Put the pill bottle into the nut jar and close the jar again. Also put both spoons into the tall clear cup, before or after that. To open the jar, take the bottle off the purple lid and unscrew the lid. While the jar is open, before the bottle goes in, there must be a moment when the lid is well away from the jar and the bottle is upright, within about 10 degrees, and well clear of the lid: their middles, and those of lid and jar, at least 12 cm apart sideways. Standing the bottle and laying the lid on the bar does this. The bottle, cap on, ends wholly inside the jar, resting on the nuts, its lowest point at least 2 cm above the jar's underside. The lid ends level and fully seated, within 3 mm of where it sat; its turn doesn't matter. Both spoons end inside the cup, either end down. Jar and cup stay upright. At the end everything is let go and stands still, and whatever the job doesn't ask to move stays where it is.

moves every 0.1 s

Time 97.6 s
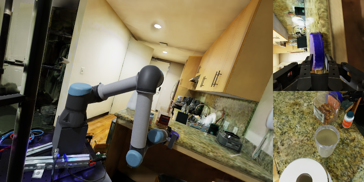C507 R588586460559525577485597480029

R498499498
R496498495
R494497493
R492496491
R493488493500500500531
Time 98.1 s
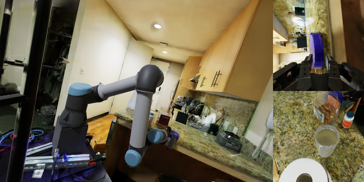C507 R588585458559525577485597480030

R495479495500500500531
R489466502495498501531
R483455508491496502530
R473453515484493504516
R465454520479491505500
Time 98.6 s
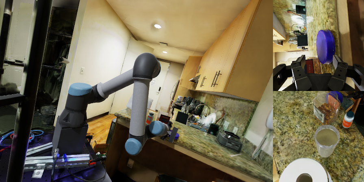C507 R584575459556531577484595473061

R458459525476489506500
R454463527474488506500
R452467528474488506500
R451468528473488506500
R451469528473488506500
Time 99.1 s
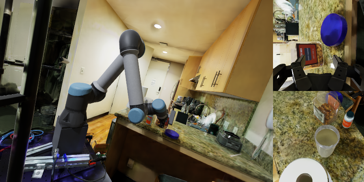C507 R572564466546554571483583447061

R451469528473488506500
R451469527473488506500
R451469527473488507500
R451468527472488507500
R453467526472488506500
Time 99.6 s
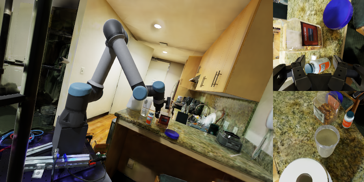C507 R558555474533575557486564424061

R464474520479491504500
R475482513486493503500
R485489507492496501500
R492494504496498501500
R496496502
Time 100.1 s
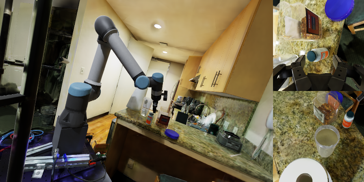C507 R551550478527584547490551415061

R498498502
R499498501
hold
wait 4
R502503502498498500500
R503508507492493502500
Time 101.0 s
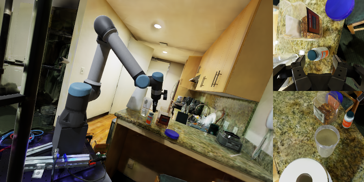C507 R551549479527584546490550414061

R504515515484486505500
R504521524475477507500
R503523532467469509500
R500523537462463510500
R498519539461461510500
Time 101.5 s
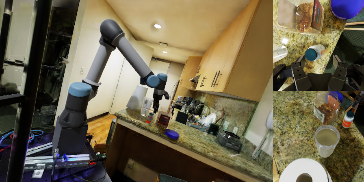C507 R552554486511596527510526404061

R496514536464463509500
R495509529471469507500
R496505520481479505500
R497503512488487503500
R498502506494493502500
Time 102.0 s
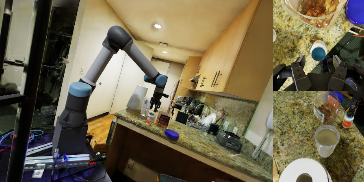C507 R551557494501600502536502407061

R499502503497497501500
R499502501
R500502500
R500502500
hold
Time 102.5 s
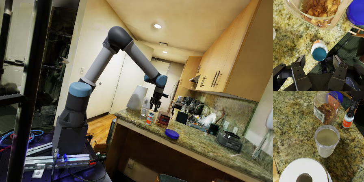C507 R551557494500600500538500407061

hold
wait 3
R500505500
R500510500
R501515500
R500520499
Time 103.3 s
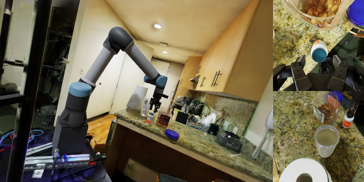C507 R551559494500600500538500408061

R500519499
R500517499
R500512499
R500509499
R499506499500500500460
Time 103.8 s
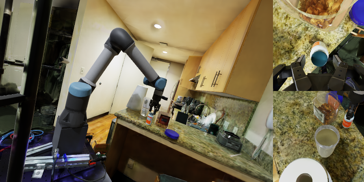C507 R551563495500600500538500408061

R499504499500500500460
R499503499500500500460
R499502499
R499502499500500500460
R499502499500500501464
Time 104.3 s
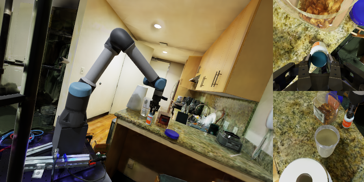C507 R551563495501600500538500408036

R499494499500500501464
R499487499500500501464
R499469499
R500452499
R501434500
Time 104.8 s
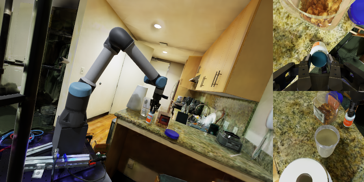C507 R551558494499600500538500408036

R501421500
R501413500
R500409500
R500428500
R510431504
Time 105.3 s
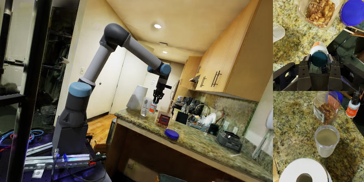C507 R551535494499600500538500408036

R520433508
R536436514
R549439520
R559444524
R565447527
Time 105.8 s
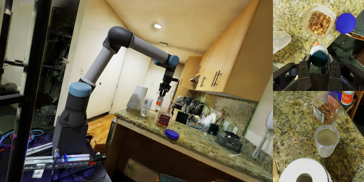C507 R563517499500600500538500408036

R568450529
R569451529
R551463523
R534474516
R518485509
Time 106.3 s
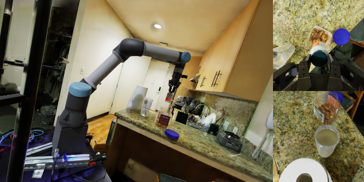C507 R581505506500600500538500408036

R508492505
R503495503
R501497502
R500498502
R499498501
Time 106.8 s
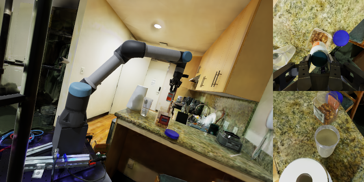C507 R582504507500600500538500408036

hold
hold
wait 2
R500504499500507500490
R500508499500515500490
R501512498500522500490
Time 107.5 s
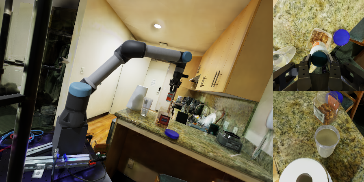C507 R582505507499600500534500406036

R502514498500527499490
R502515497500529499490
R502516497500530499490
R502516497500531499490
R503516496500531500490
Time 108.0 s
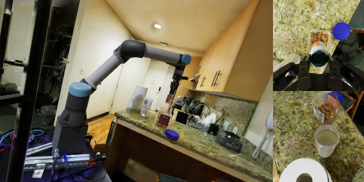C507 R582509507500600500504500400036

R503516496500531500490
R503516496500531500490
R503516496500531500490
R503516496500532500490
R503516496500532499490
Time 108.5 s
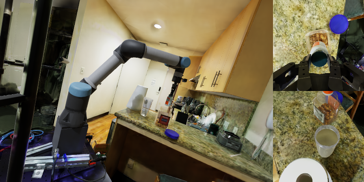C507 R583514506499600500472500404036

R503516496500532499490
R503516496500531499490
R503516496500531500490
R502518496500524500490
R502520496500516500490
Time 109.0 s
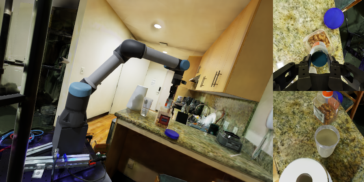C507 R583519506500600500444500417036

R502522497500509500490
R502523497500505500490
R501524498
R501525498
R501521498
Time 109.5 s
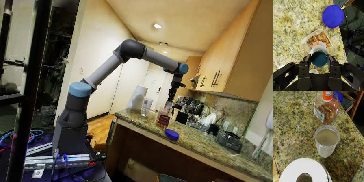C507 R583526505499600500439500421036

R501521498
R501522498
R502524498
R502526498
R502527498
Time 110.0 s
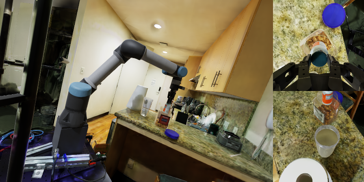C507 R583532505500600500439500421036

R501528498
R501523498
R501523498
R501523498
R501525498
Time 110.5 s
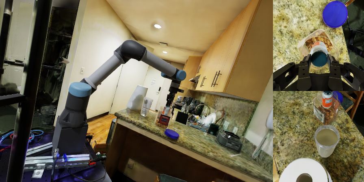C507 R583538505500600500439500421036

R501527498
R501528498
R501528498
R502523498
R501521498
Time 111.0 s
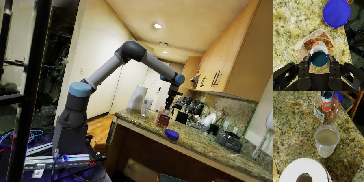C507 R583545505500600500439500421036

R501520498
R501518498
R501515498
R501512498
R501509498
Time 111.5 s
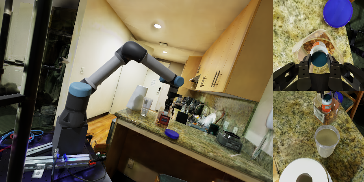C507 R583549505500600500439500421036

R501507498
R501506498
R501505498500500500514
R501504498500500500507
R501503499500500500507
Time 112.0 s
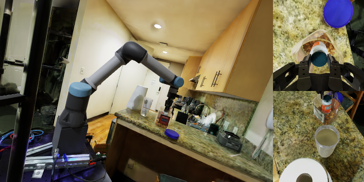C507 R583550505500600500439500421038

R501501499500500500507
R500491500
R500481500
R500463500500500500488
R500446500500500499488
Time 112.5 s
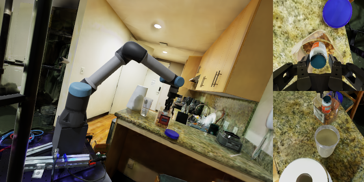C507 R583548505499600500439500421042

R500433489504499498488
R500425478508499497490
R500425462514498496500
R500428450519498496500
R499434441523498495500
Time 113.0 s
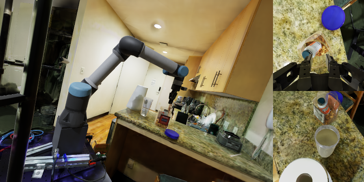C507 R584529497501599510440509421031

R498439435525497495500
R497442431526497494500
R497456447520498495500
R497457446521498495500
R497456445521498495500
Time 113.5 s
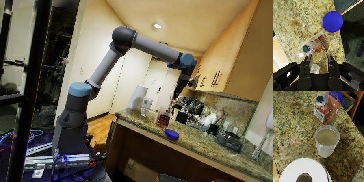C507 R584514478505594534443531424031

R497453439524498495500
R497449434525497494500
R497447431526497494500
R497458447520498495500
R497469464514499496500
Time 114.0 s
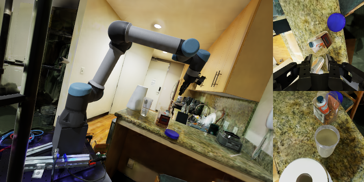C507 R584502460508582556446551433031

R498479480508500497500
R498486490504500498500
R498490496
R498492499
R499493500
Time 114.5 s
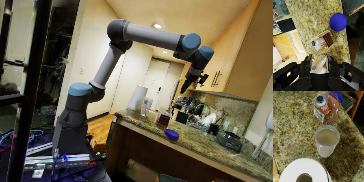C507 R584498456510579560447556436031

R499495501
R500497501
hold
hold
hold
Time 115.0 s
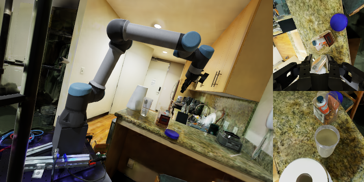C507 R583497456510579560448556436031

R500502501
R500502501
R500502501
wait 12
R502502499
R507508499501500499500
R515518498503500498500
R524531497505500496500
R533544495507501494500
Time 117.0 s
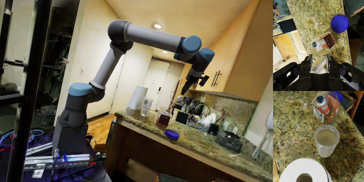C507 R586501456511578562448558437031

R539557493508501492500
R543569492510501491500
R544579491511502489500
R543588491513502488500
R538594491514502487500
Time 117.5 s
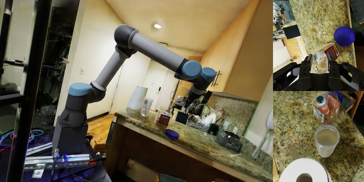C507 R599523454519569569454569444031

R532598492514501486500
R523599493514501485500
R514598494515501485500
R504595496515501484500
R494590497514501484500
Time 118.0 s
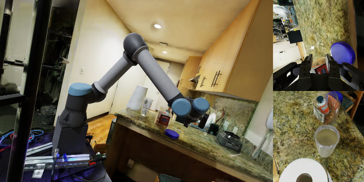C507 R606553452529554579464582456031

R485583499514501484500
R477576501513501484500
R471567503512501485500
R467558504512501486500
R465549505510500487500
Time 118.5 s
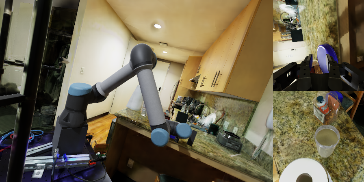C507 R600575453537538585478592468031

R466540506509500488500
R469532506508500490500
R474524505506500491500
R480516503505500494500
R487509502503500496500
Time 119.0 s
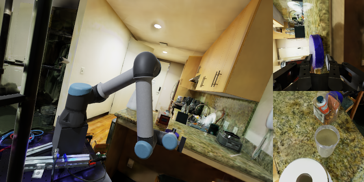C507 R591585454540528587487596475031

R493505500
R496502500
hold
hold
hold
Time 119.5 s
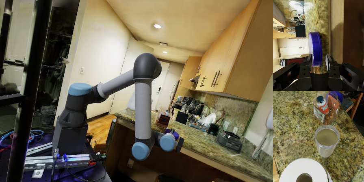C507 R589586455541526588489597477031

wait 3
R503500503
R504500507
R506500510
R506500512
R506500511
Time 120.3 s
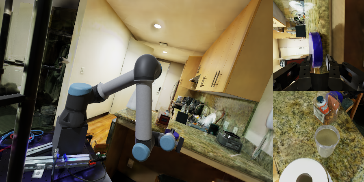C507 R590586456541526588489597477031

R505500509
R504499507
R503499505
R502500503
R502500502
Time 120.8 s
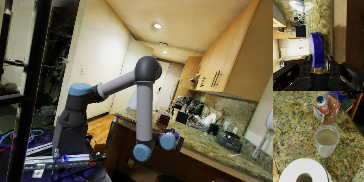C507 R591586458541526588489597477031

R502500502
R501500502
R501500501500500500469
R501500501500500500469
R500500500500500500469
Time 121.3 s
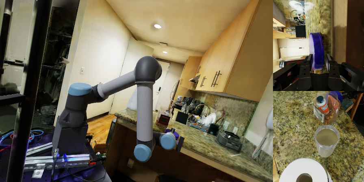C507 R591586458541526588489597477026

hold
R500500500500500500478
R500500500500500500478
R500492500500500500478
R500484500
R501464502499504501490
R502445505498508501490
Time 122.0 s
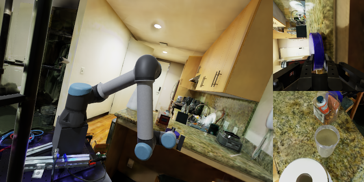C507 R592582458542526587488596476022

R503434511496515503490
R505427516495521503490
R506430520494526504490
R507433522493529504490
R508437522493531504490
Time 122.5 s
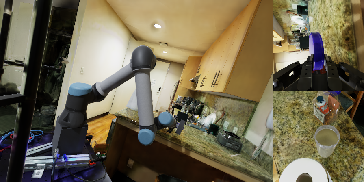C507 R594563463557534575479594473022

R508439522493532504490
R507440522493532504490
R507441522493532504490
R506441522493532504490
R506442522493532505490
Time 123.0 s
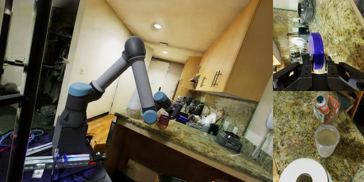C507 R597546470576542549466591475022

R505443522493532505490
R505443522493532505490
R503455517494524503490
R501468511496516502490
R500480506498509501490
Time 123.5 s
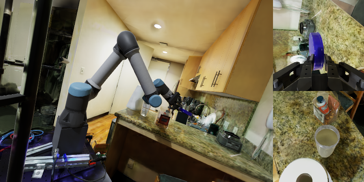C507 R598533476584548523455587480022

R500488503499504500490
R500493502
R500495501
R500497500
R500498500
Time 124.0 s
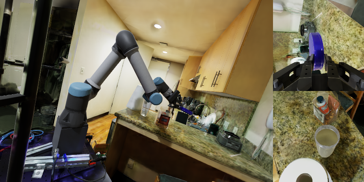C507 R598530476585549520455587481022

hold
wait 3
R493504510500501500490
R475510534502504499490
R449517563504507497490
R423522584506510494490
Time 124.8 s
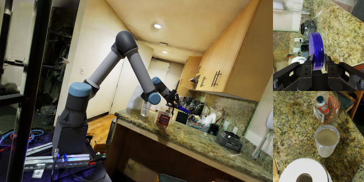C507 R593531483586547519456588483022

R432519571506509495490
R424518569507509494490
R434514553506508495490
R451511537505505496490
R467509523503504498490
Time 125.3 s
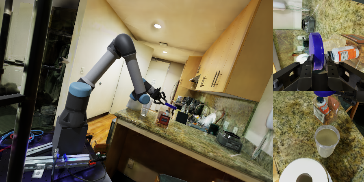C507 R574535503590541514460591493021

R481507512
R490506505
R495505502
R497505500
R498504500
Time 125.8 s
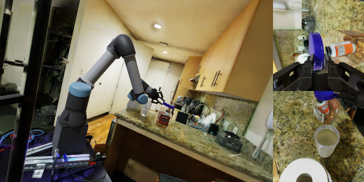C507 R570536505591540513460592494021

R499503499
hold
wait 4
R501502500
R500504500
R500507500
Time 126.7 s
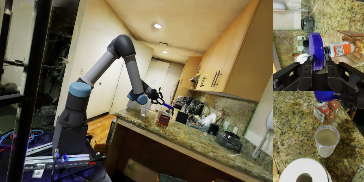C507 R570537505591540513460591494021

R500508500
R498507500
R496505499
R493503499
R492502499
